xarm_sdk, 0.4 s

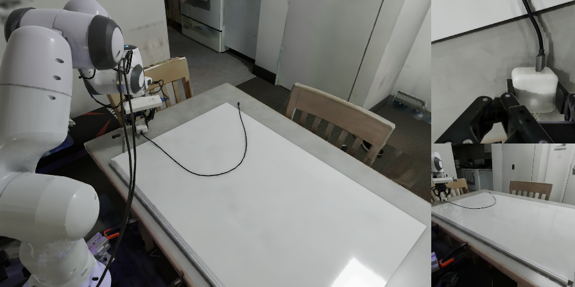R 433 495 23, -2 1 -100, -97 25 2, 46. Camera 54 -450 793, 48 58 -66, 77 -64 0
arm.set_servo_cartesian([432.6, 494.6, 22.7, 178.8, 0.2, -104.2])
arm.set_gripper_position(440)

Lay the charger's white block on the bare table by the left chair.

arm.set_servo_cartesian([432.4, 496.5, 15.0, 180.0, 0.1, -103.9])
arm.set_gripper_position(48)
